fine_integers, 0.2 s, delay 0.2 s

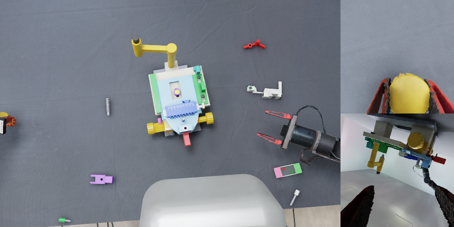R 345 -266 145, 47 86 -20, -87 40 -30, 63. L 466 569 83, 47 -16 -87, -31 -95 0, 37. Camera 169 47 1035, 26 -3 -97, -10 -99 0
34521,-26578,14539,-11473,13953,5493,6310,46629,56866,8267,29208,-4655,7771,3744

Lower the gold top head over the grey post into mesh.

34527,-26588,14551,-11476,13951,5491,6336,51414,38186,9713,26718,-8127,7123,0
